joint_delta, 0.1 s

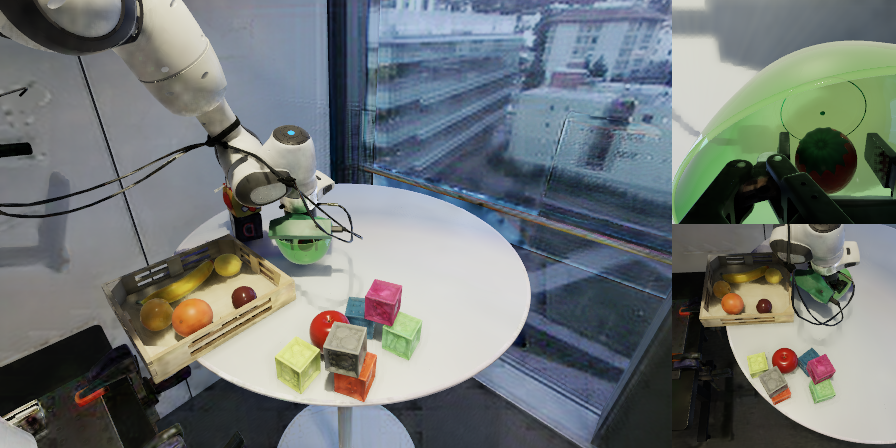R joints 2 37 9 -113 28 165 -62, 655 132 21, 23 24 -94, -71 70 1, 58. Camera 182 -487 510, 60 63 -48, 72 -69 -1

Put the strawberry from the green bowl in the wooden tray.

R504506499509498500502500
